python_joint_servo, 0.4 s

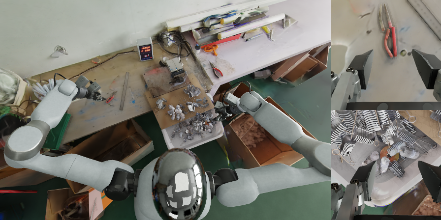R joints 80 23 -124 109 59 -40 -48, 399 -275 83, 7 30 -95, 89 -44 -8, 56. L joints 93 31 -33 -84 -78 22 42, 503 470 94, 32 -26 -91, -64 -77 -1, 54. Camera 31 37 1090, 37 1 -93, 4 -100 1
right.servo_j([1.396, 0.396, -2.160, 1.909, 1.028, -0.702, -0.833])
right.gripper.move(0.056)
left.servo_j([1.624, 0.546, -0.582, -1.475, -1.360, 0.379, 0.733])
left.gripper.move(0.054)

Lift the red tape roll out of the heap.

right.servo_j([1.434, 0.586, -2.389, 1.981, 1.717, -0.711, -0.252])
right.gripper.move(0.051)
left.gripper.move(0.055)
